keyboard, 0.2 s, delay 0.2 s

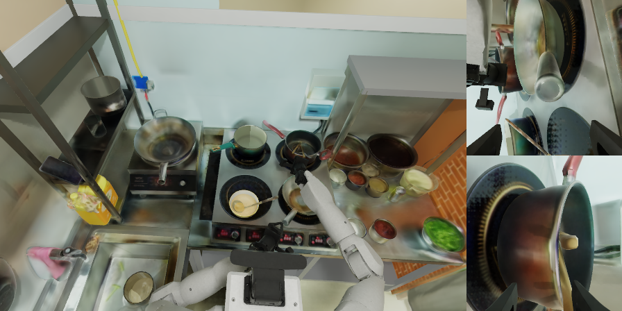R 374 1083 875, 7 44 89, 26 -87 41, 41. L 220 1055 453, 59 40 70, -18 91 -37, 65. Camera 1209, 1 77 64, 100 -2 0

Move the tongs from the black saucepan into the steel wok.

R> a2 r3 w10 i1 x41
